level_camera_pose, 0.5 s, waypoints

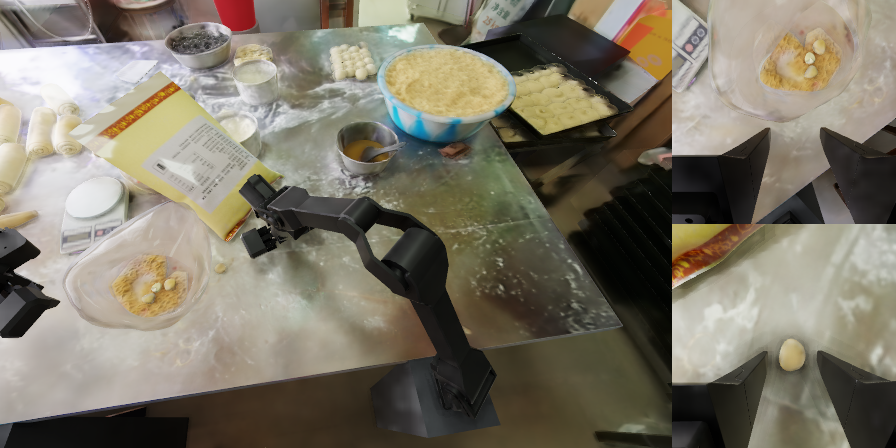R -136 650 392, -20 92 35, 86 -1 52, 45. L -504 494 176, 11 98 18, 85 0 -53, 46. Camera 664, 0 84 55, 100 0 0
R466662348480592535586499552045 L374624294511598518585500447046

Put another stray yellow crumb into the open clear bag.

R466663348479591535585500552008
